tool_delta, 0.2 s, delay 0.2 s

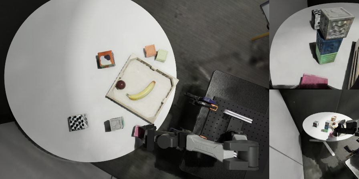R 23 1009 -178, -90 44 4, 5 0 100, 52. Camera 1073, -1 100 5, 100 1 0

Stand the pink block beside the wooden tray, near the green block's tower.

R488495497501499498460
